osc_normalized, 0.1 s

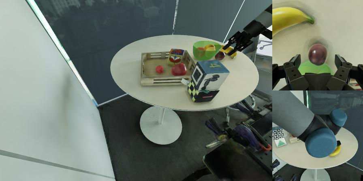R 533 -217 60, 31 36 -88, -77 64 -1, 72. Camera 218 511 379, 66 -24 -72, -42 -90 -9

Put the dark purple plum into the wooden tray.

[0.010, 0.011, -0.028, 0.000, 0.000, 0.000, -0.69]
